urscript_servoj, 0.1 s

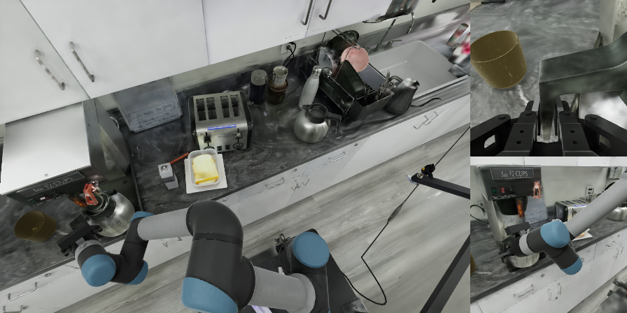R joints -111 -48 89 -186 -115 29, 777 -271 120, 54 -66 -53, -83 -53 -18, 11. Camera 282 77 989, -13 -50 -85, -97 26 0
servoj([-1.9444, -0.8320, 1.5508, -3.2413, -2.0023, 0.4985])
rq_move(221)

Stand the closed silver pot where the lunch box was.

servoj([-1.9105, -0.8762, 1.6061, -3.2470, -2.0312, 0.5210])
rq_move(254)
